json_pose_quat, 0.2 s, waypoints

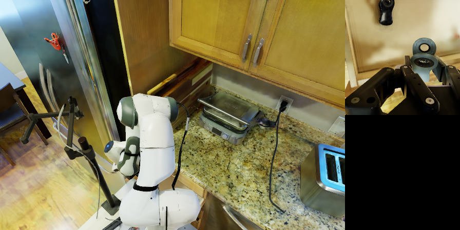R 210 339 -138, 26 -33 -90, -15 -94 30, 32. Camera -203 -220 1051, 55 45 -70, 62 -78 -1
{"arm": {"position": [0.210, 0.339, -0.138], "rotation": [0.164, 0.975, -0.052, 0.144], "gripper": 0.032}}

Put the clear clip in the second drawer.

{"arm": {"position": [0.220, 0.343, -0.173], "rotation": [0.152, 0.976, -0.044, 0.146], "gripper": 0.000}}
